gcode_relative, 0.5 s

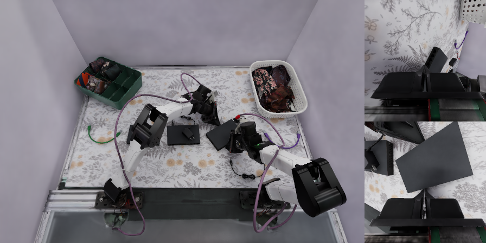R 242 -175 18, 57 37 -74, 18 -93 -32, 0. L 367 -142 21, 7 -71 -70, -25 -69 68, 0. Camera -188 19 950, 52 2 -85, 0 -100 -2

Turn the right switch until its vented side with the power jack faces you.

T1 G91 G1 X2.5 Y30.8 Z3.9 A0.1 B-1.1 C-0.2 S0.0
T2 G91 G1 X-2.4 Y-30.4 Z-1.6 A-3.9 B1.5 C0.4 S0.0
